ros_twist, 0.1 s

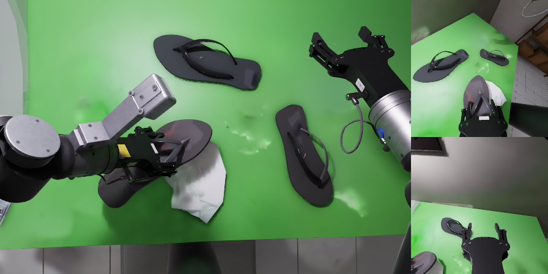R 461 -219 242, 79 13 -60, 14 -99 -3, 70. L 290 56 107, 1 -59 -80, -82 -46 33, 60. Camera 302 32 689, 2 -9 -100, -1 -100 9

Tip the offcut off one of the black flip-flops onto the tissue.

right_twist: {linear: {x: 0.000, y: 0.000, z: 0.000}, angular: {x: 0.00, y: 0.00, z: 0.00}}
right_gripper: {position: 0.070}
left_twist: {linear: {x: 0.118, y: 0.196, z: -0.072}, angular: {x: 0.51, y: -0.47, z: 0.26}}
left_gripper: {position: 0.019}
